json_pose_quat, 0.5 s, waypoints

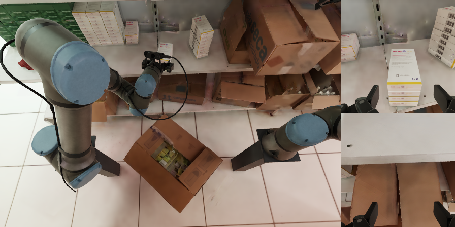R 372 -538 423, 49 1 -87, 0 -100 -1, 88. L 430 65 114, 85 -19 -50, -22 -98 0, 87. Camera -210 27 853, 42 0 -91, -4 -100 -1
{"right": {"position": [0.372, -0.538, 0.423], "rotation": [0.003, -0.967, 0.000, -0.253], "gripper": 0.088}, "left": {"position": [0.430, 0.065, 0.114], "rotation": [0.054, 0.861, -0.095, 0.497], "gripper": 0.087}}

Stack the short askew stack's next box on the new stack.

{"left": {"position": [0.464, 0.058, 0.090], "gripper": 0.088}}
